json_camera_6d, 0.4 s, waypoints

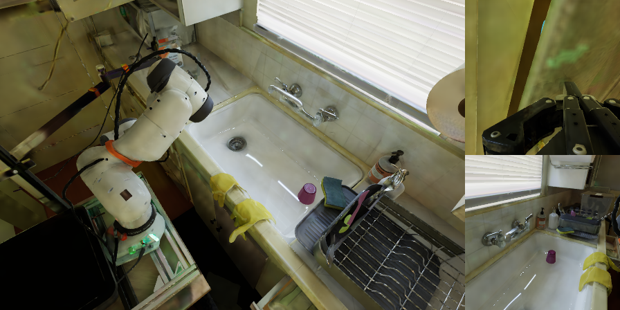R -407 -109 1292, 33 -18 93, -28 92 28, 0. Camera 1006, 0 -61 -79
{"arm": {"position": [-0.407, -0.109, 1.292], "rotation": [0.902, 0.349, -0.253, -0.277, 0.919, 0.280], "gripper": 0.000}}

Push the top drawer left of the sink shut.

{"arm": {"position": [-0.382, -0.118, 1.304], "rotation": [0.904, 0.327, -0.275, -0.252, 0.928, 0.274], "gripper": 0.000}}
